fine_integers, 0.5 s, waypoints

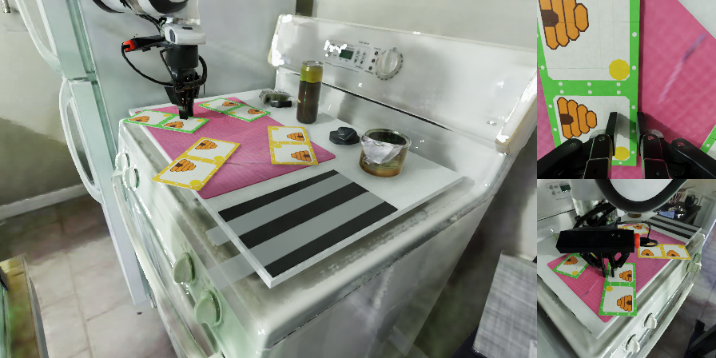R 533 332 71, -4 -3 -100, 81 59 -5, 22. Camera 242 -375 348, 53 66 -54, 79 -61 4
53282,33154,7065,-14119,-27775,668,2249

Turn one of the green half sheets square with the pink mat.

52166,28804,5466,-19880,-23747,1107,2303
